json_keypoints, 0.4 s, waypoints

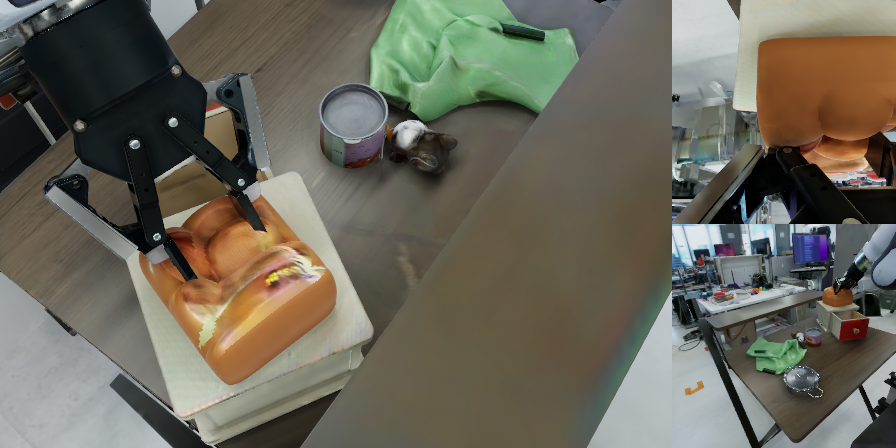R 748 -136 168, 69 -12 -71, 18 98 0, 49. Camera 923 -218 562, -30 33 -89, 74 68 0
{"arm": {"points": [665.4, -121.2, 253.2, 742.5, -170.1, 168.0, 754.5, -102.2, 167.9]}}

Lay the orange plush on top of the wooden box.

{"arm": {"points": [664.7, -119.4, 254.1, 740.3, -176.4, 168.9, 755.3, -92.1, 168.8]}}
